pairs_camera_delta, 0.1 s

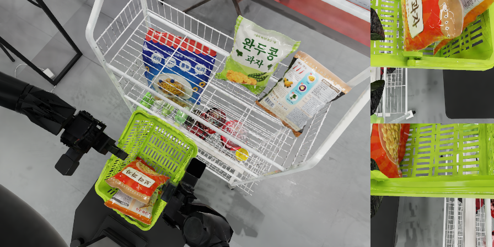R -43 218 858, -11 3 99, 87 49 8, 7. L -236 100 866, 21 35 91, -77 -52 38, 53. Camera 749, 0 -28 -96

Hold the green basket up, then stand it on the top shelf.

R: position x=+0 y=+0 z=+0 rotation rx=+0.0 ry=-0.1 rz=+0.1 grip=-7 | L: position x=+0 y=+7 z=+10 rotation rx=-0.2 ry=-0.3 rz=+0.0 grip=-1
